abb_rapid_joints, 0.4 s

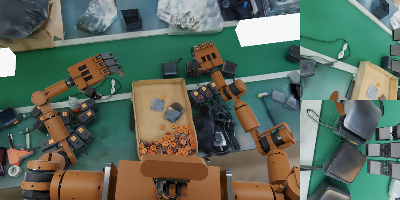R joints 150 -78 -141 -44 -2 3 39, 725 -184 71, -14 -5 -99, -85 52 9, 54, tips -129 -46 138, -169 -121 125, -129 -138 130, -106 -164 117. L joints -100 -79 -123 100 -93 -88 -103, 492 317 221, -2 10 -99, 99 -14 -4, 114, tips -131 41 141, -208 171 111, -181 199 109, -155 226 96. Camera -46 55 1355, 39 2 -92, 6 -100 1
T_ROB_R: MoveAbsJ [150.0,-77.9,-140.9,-44.3,-1.9,3.4,39.4], vmax, fine, tool0;
T_ROB_R: g_MoveTo 53.9;
T_ROB_R: Set_thumb [-129.0,-46.0,138.0];
T_ROB_R: Set_index [-169.2,-121.5,124.9];
T_ROB_R: Set_middle [-128.7,-137.8,130.0];
T_ROB_R: Set_ring [-105.9,-163.7,117.3];
T_ROB_L: MoveAbsJ [-99.7,-79.3,-123.2,99.8,-93.1,-87.7,-103.4], vmax, fine, tool0;
T_ROB_L: g_MoveTo 114.5;
T_ROB_L: Set_thumb [-131.2,41.3,141.4];
T_ROB_L: Set_index [-207.6,170.7,111.1];
T_ROB_L: Set_middle [-180.9,199.2,108.6];
T_ROB_L: Set_ring [-154.8,226.3,96.4];

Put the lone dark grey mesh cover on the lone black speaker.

T_ROB_R: MoveAbsJ [149.6,-78.5,-140.0,-43.2,-2.7,2.4,39.2], vmax, fine, tool0;
T_ROB_R: g_MoveTo 71.8;
T_ROB_R: Set_thumb [-129.8,-45.9,137.8];
T_ROB_R: Set_index [-176.5,-128.5,130.8];
T_ROB_R: Set_middle [-153.1,-157.7,128.7];
T_ROB_R: Set_ring [-128.6,-183.4,115.4];
T_ROB_L: g_MoveTo 113.7;
T_ROB_L: Set_thumb [-131.8,41.3,141.4];
T_ROB_L: Set_middle [-180.8,199.1,108.5];
T_ROB_L: Set_ring [-154.8,226.3,96.3];
